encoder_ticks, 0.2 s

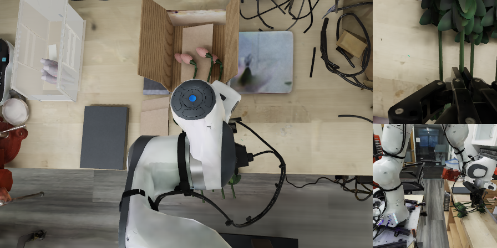R joints 7 22 -1 -125 0 142 -5, 531 49 60, -9 -2 -100, -17 99 0, 7. Camera 469 -8 865, 12 15 -98, 2 -99 -15
2123,2293,2034,622,2053,3668,1992,7

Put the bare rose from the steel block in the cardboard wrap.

2123,2304,2035,624,2056,3682,1992,7
